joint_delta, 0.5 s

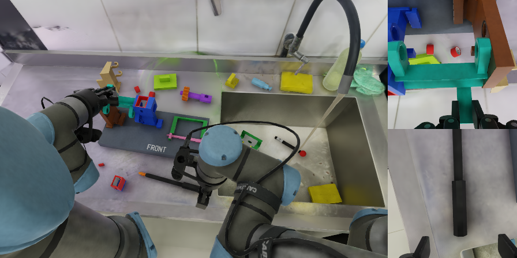R joints -22 -92 -135 -38 92 -11, 268 21 306, 2 11 -99, 98 -20 0, 80. L joints -53 -92 -150 18 56 208, 512 333 426, 80 -8 -59, 10 99 1, 18. Camera 73 10 1020, 47 8 -88, 9 -100 -4

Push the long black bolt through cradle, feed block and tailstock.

R500500500500500500501 L498474496529501498482
